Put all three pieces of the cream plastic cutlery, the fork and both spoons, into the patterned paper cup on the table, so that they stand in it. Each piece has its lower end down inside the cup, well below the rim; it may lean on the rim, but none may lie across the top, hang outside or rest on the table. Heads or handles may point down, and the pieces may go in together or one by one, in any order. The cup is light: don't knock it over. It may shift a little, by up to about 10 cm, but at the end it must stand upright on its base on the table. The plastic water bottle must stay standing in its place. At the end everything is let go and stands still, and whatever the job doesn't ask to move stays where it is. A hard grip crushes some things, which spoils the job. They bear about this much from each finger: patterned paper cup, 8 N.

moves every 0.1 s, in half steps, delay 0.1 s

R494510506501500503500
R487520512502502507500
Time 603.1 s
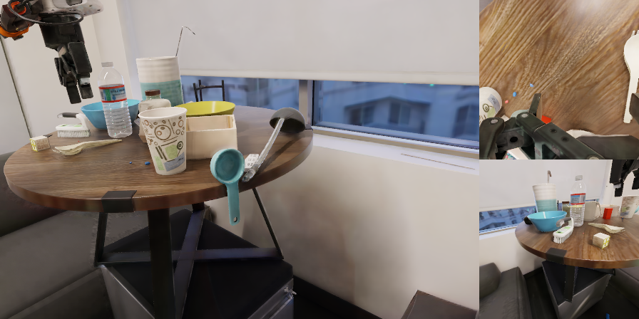C521 R416532415515597484434522571088e356449318

R476534526503504516489
R470544538506506525489
R466554554507508534466
R468558561507508541475
R480542552506506532477
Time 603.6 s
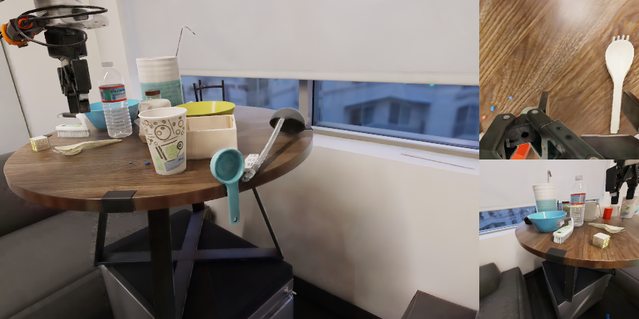C521 R410540419501599486434511575064e360449323

R488536553506504532470
R488528553507504530479
R488524551509504529482
R491518544507502524490
R495516539507500517500
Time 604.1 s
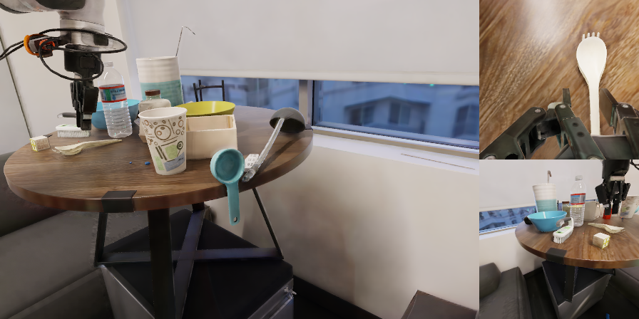C521 R408548426483598489437498577033e367449330

R498512535504500512500
R500510532506500508500
R498508529504498508500
R499508527504498508500
R499508527504498508500
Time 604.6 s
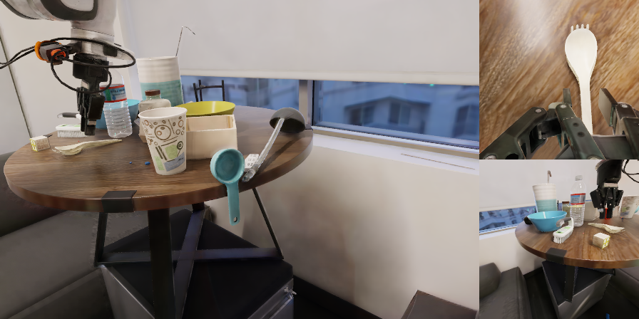C521 R407551429479597489437495578033e370449334

R499508527504500506500
R500504523504500506500
R500500519504500506500
R498496516
R499494515
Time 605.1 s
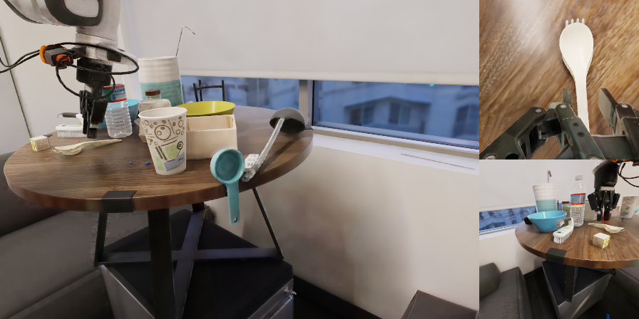C521 R407553431477597490438493578033e372449336

R502494513
R502494513
R500494511
R499498508
R499500504
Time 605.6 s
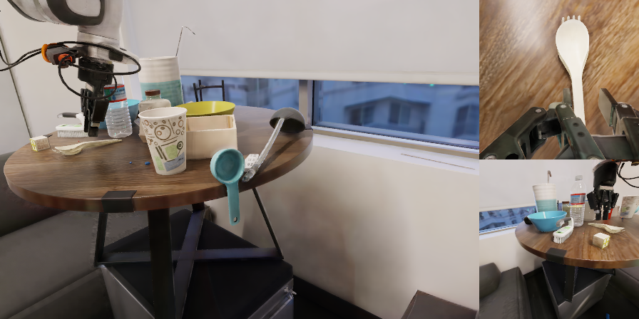C521 R407552432476597491438491578033e372449337

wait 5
R500504500
R500510500
R502512501
R502516501
R502520501
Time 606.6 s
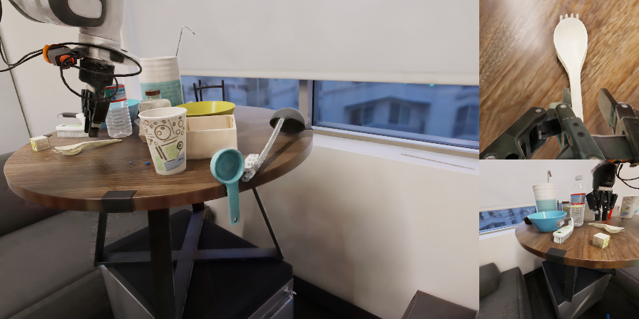C521 R407553433475596491438491578033e373450337

R502518501
R501520498
R501522498
R499520497
R498522495
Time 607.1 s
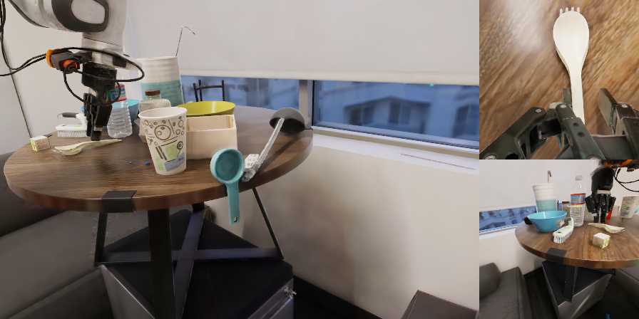C521 R408556434475596491438491578033e374450339

R498524495
R498522493
R498522493
R498520493
R498520493
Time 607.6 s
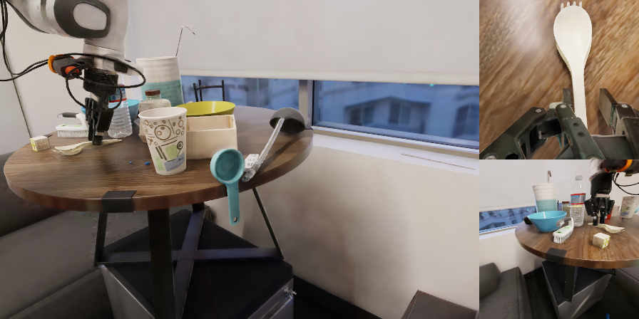C521 R408558434475596491438491578033e374450340

R498520493
R496520492
R496520494
R496520494
R500500500
